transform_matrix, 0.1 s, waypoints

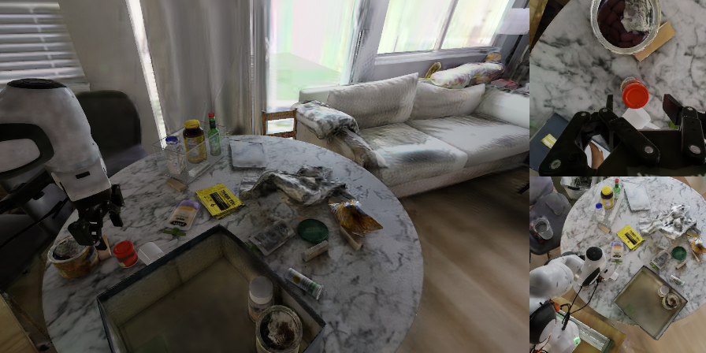R 359 1 99, -1 2 -100, 84 54 0, 68. Camera 232 -527 556, 67 48 -57, 59 -81 1
matrix: -0.538 0.843 -0.006 0.359 0.842 0.538 0.016 0.001 0.017 0.004 -1.000 0.099; gripper: 0.068

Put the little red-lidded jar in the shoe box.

matrix: -0.493 0.870 -0.002 0.367 0.870 0.493 0.001 -0.009 0.002 -0.001 -1.000 0.090; gripper: 0.067
